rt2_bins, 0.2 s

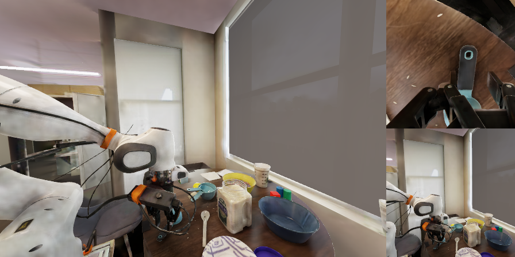R 294 -40 32, -1 1 -100, -72 69 1, 44. Camera 215 -456 400, 44 90 -6, 90 -44 -2

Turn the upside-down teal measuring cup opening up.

0 128 128 124 128 127 128 128
